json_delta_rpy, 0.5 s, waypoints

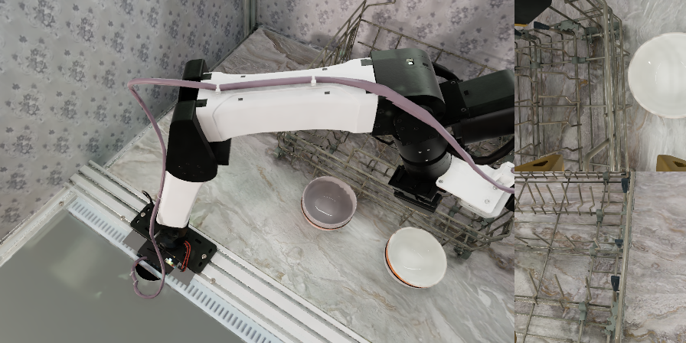R 336 -254 234, 76 17 -62, 12 -99 -12, 93. L 238 -91 260, 31 -42 -85, -93 5 -37, 47. Camera -127 9 706, 45 28 -85, 54 -84 1

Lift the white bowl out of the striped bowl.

{"left": {"position": {"x": -79.2, "y": -29.0, "z": -133.2}, "rotation": {"roll": 23.9, "pitch": 8.2, "yaw": -17.4}, "grip": 0.44}}
